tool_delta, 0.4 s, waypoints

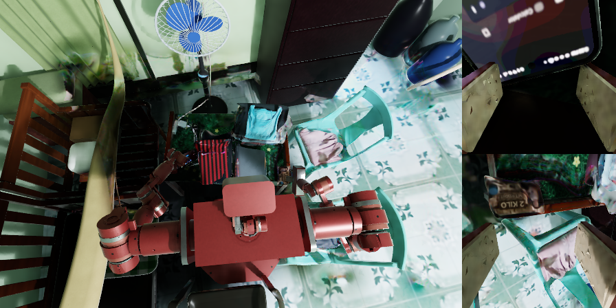R 330 1241 348, 0 88 48, 1 -48 88, 51. L -386 1432 474, -20 98 9, 16 12 -98, 48. Camera 1453, -1 93 36, 100 1 0

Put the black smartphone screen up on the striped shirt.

R500500500500500500499 L500503501498500497499
